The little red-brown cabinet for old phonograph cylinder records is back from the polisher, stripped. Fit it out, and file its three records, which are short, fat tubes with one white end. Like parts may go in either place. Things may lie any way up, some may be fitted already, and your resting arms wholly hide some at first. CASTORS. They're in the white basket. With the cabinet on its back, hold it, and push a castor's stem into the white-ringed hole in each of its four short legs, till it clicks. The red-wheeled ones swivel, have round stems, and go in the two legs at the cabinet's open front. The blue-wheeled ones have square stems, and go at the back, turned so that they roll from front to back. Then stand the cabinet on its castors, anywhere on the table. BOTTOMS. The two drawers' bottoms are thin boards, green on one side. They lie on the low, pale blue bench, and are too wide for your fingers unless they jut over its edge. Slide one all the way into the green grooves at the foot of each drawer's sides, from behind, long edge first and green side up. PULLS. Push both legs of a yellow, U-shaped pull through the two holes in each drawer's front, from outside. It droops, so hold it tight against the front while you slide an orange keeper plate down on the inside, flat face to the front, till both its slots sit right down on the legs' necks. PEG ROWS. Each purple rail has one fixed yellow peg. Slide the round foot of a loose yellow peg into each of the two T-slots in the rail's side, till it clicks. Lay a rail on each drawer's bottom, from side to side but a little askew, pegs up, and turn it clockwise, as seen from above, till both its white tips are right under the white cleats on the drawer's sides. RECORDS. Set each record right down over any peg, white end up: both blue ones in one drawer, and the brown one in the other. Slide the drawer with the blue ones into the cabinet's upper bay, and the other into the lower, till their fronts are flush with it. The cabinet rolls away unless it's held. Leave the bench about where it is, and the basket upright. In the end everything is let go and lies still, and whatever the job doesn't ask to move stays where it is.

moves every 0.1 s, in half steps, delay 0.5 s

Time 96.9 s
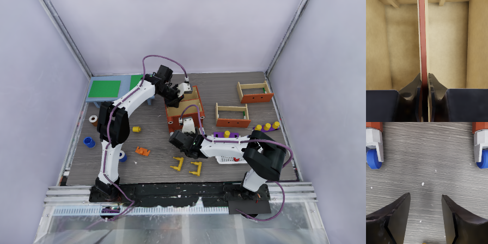C560 R507716350494574567598491520039 L492704398560578515512510401008

R545480493502496505500 L492506501
R544482491502494505500 L494506501
R546488486499492503500 L492506501
R567496478497492499500 L492506501
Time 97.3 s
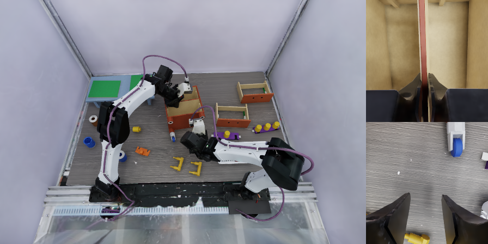C560 R517715348493574567598491520039 L492704398560578515512510401008

R549490487499494503500 L494506501
R549486487499490503500 L492506501
R552490485496488500500 L492506501
R569492478495486498500 L492506501
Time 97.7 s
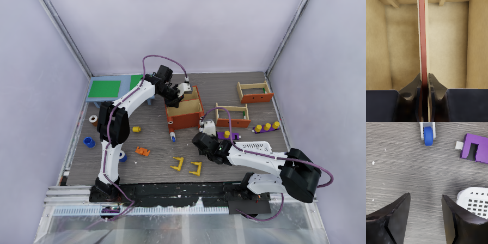C560 R528714345493575566598491520039 L492704398560578515512510401008

R548490485497488499500 L492506501
R546490486496484500500 L492506501
R547490487494482501500 L492506501
R556490488494480501500 L492506501
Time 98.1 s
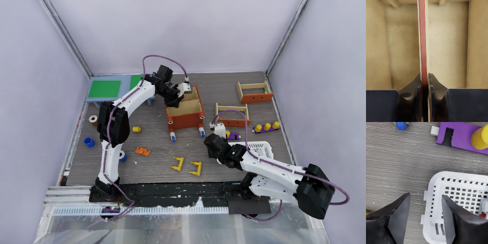C560 R539714342494576565598491520039 L492704398560578515512510401008

R536488492497482503500 L494506501
R519486494502482505500 L492506501
R511492495505486506500 L492506501
R517488499510494508500 L494506501
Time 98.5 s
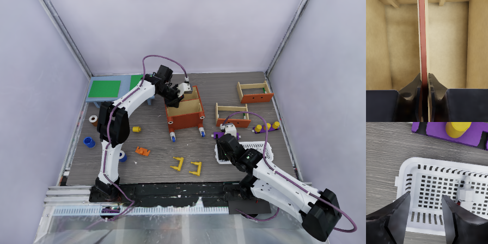C560 R550713339493577564598492520039 L492704398560578515512510401008

R518484505512498508500 L492506501
R510482507512496508500 L492506501
R506484508511494506500 L494506501
R504484509511494506500 L492506501
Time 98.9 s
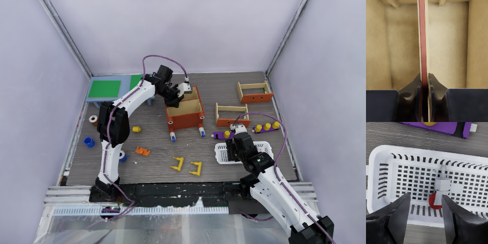C560 R559712337493579562598493520039 L492704398560578515512510401008

R505480511513494505500 L492506501
R504480514513494505500 L494506501
R502480514513494505500 L492506501
R496482515513492505500 L492506501
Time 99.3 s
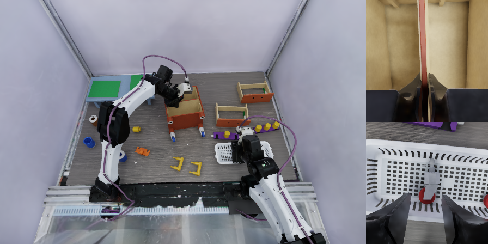C560 R564712335494577564599495516039 L492704398560578515512510401008

R490482516512490503500 L492506501
R488482517512490503500 L494506501
R489480518512492503500 L492506501
R489480520512492503500 L492506501
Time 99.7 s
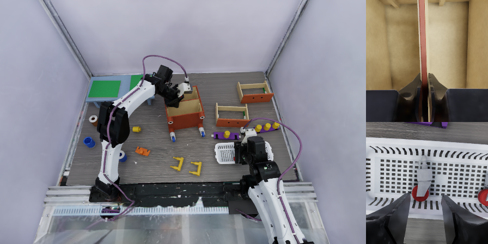C560 R567712334495576565599495513039 L492704398560578515512510401008

R489480520512492501500 L492506501
R491480519512494501500 L492506501
R495480518510496502500 L492506501
R496482515510496502500 L494506501
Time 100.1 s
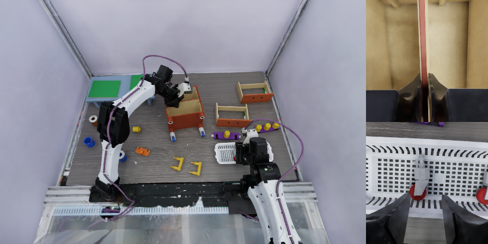C560 R568712334495576565599496512039 L492704398560578515512510401008

R497486512507498501500 L492506501
R499488507 L492506501
R502492504 L492506501
R503494503 L492506501
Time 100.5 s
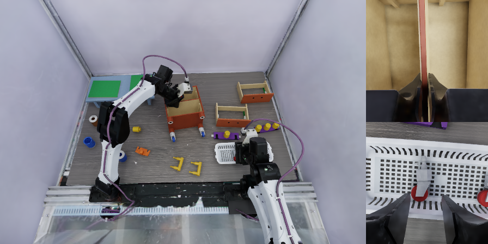C560 R567712334493575566599496515039 L492704398560578515512510401008

R503494501 L492506501
R503494501 L492506501
R503496501 L494506501
L492506501
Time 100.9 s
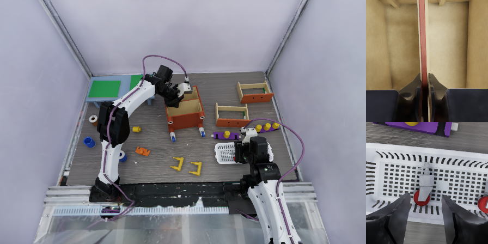C560 R566711336491573568598497517039 L492704398560578515512510401008

L492506501
L492506501
R499506507 L492506501
R498512514503502501500 L492506501
R497520523504502500500 L492506501
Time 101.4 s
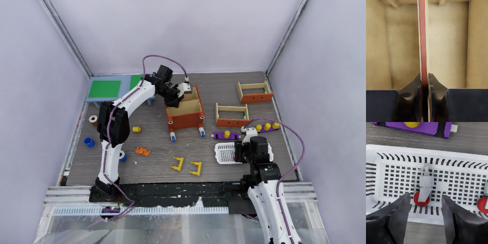C560 R566710336491572569598496517039 L492704398560578515512510401008

R497530528504502500500 L494506501
R497548523 L492506501
R497554519 L492506501
R499554512 L492506501
R500552509496502500500 L492506501
R502542504 L492506501
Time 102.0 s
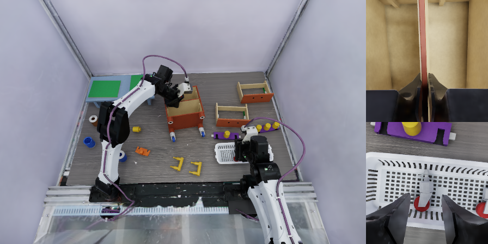C560 R566709338491569572599496516039 L492704398560578515512510401008

R502540499 L492506501
R500540496 L494506501
R501542493493500499500 L492506501
R502542490493502499500 L492506501
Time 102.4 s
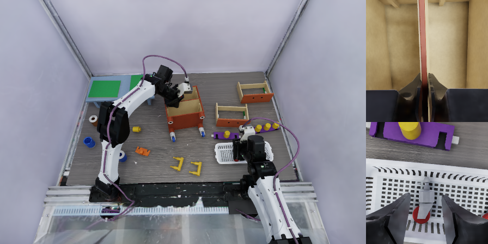C560 R565714341490569572599497517039 L492704398560578515512510401008

R501540488490500498500 L492506501
R502544486490500498500 L492506501
R503544483490500498500 L494506501
R502542484490500498500 L492506501
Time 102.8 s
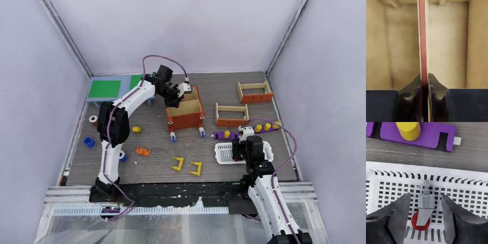C560 R565717342490569572599497517039 L492704398560578515512510401008

R502534486490500498500 L492506501
R501528488493500499500 L492506501
R501526488493500499500 L494506501
R501526488493500499500 L492506501
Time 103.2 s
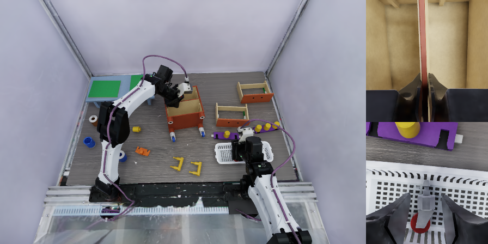C560 R565720342490569571599497517039 L492704398560578515512510401008

R501526488493500499500 L492506501
R501524488493500499500 L492506501
R502516490 L494506501
R501508497 L492506501
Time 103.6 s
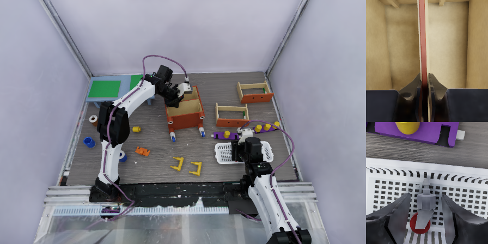C560 R565721342490570571599497517039 L492704398560578515512510401008

R502502499 L492506501
L492506501
L492506501
L492506501
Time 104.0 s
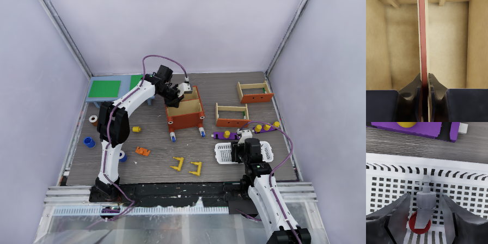C560 R565724341490572569599497517039 L492704398560578515512510401008

R500500500500500500461 L492506501
R500500500500500500461 L494506501
R500500500500500500475 L492506501
R500500500500500500477 L492506501
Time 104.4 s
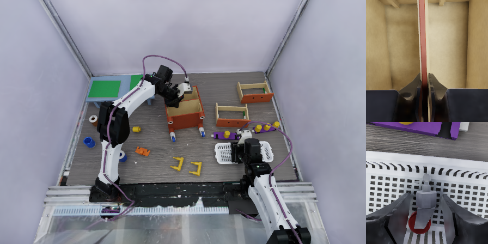C560 R565724340491572568599497517039 L492704398560578515512510401008

R500500500500500500477 L492506501
R500500500500500500477 L492506501
R501478493496500500490 L492506501
R501454487493500499490 L492506501
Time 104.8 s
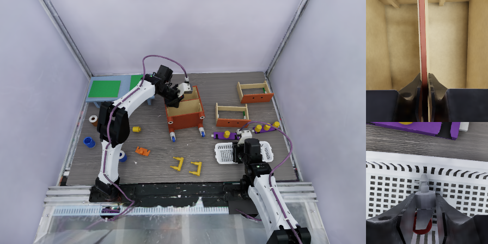C560 R565724340491572568599497517024 L492704398560578515512510401008

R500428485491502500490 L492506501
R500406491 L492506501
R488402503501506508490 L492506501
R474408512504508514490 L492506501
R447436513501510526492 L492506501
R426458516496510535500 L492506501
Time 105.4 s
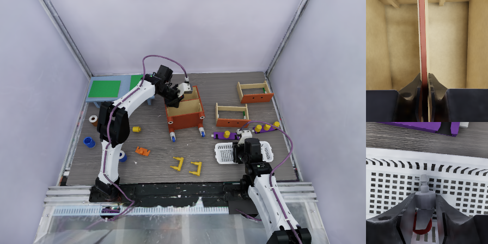C560 R565722339491574567599497517024 L492704398560578515512510401008

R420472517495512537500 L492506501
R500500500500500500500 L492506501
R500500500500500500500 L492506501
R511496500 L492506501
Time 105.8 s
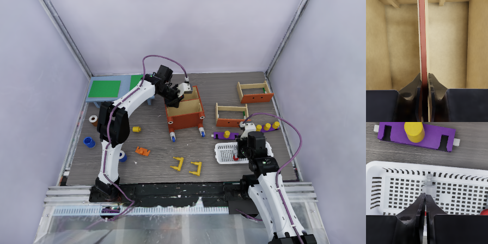C560 R563708341488571569599500516000 L492704398560578515512510401008

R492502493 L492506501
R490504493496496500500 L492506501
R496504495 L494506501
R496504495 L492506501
